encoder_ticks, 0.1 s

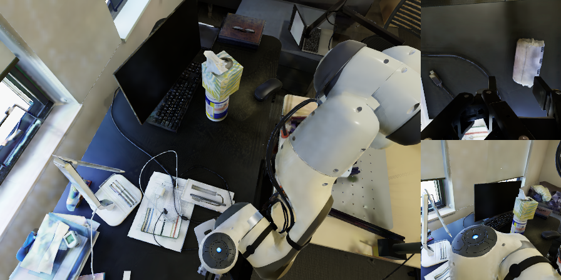R joints 53 21 2 -125 1 147 62, 322 466 139, -1 3 -100, 13 99 3, 47. Camera 340 475 1015, 10 -44 -89, -98 -22 0
2646,2282,2075,627,2059,3721,2757,47

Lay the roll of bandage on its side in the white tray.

2689,2375,2061,754,2028,3675,2835,75
